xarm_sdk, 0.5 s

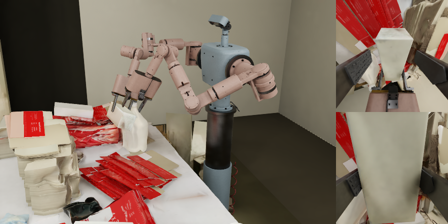R 602 -4 325, 41 27 -87, 90 3 43, 77. L 567 115 387, 42 -24 -88, 91 3 42, 82. Camera 947 1676 941, -32 -88 -34, -94 34 0
right.set_servo_cartesian([602.5, -3.8, 324.6, 153.9, -13.2, 98.3])
right.set_gripper_position(796)
left.set_servo_cartesian([567.5, 115.1, 386.8, 154.3, 13.4, 85.8])
left.set_gripper_position(850)

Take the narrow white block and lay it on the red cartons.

right.set_servo_cartesian([643.3, -80.8, 326.5, 155.5, -10.5, 95.6])
right.set_gripper_position(372)
left.set_servo_cartesian([567.2, 114.9, 386.8, 154.4, 13.4, 85.8])
